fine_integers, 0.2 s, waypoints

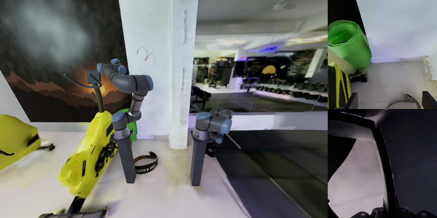R 394 -803 102, 0 6 -100, -27 -96 -6, 9. L 373 431 1078, 50 -1 -87, -4 -100 -1, 88. Camera -751 -82 1202, 94 5 -34, 5 -100 -2
39422,-80252,10226,-30540,4150,78,926,37283,43081,107756,30326,-570,8067,8757

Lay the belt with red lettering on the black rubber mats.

39000,-81418,12621,-30511,4139,-178,0,37285,43082,107757,30326,-570,8067,8760
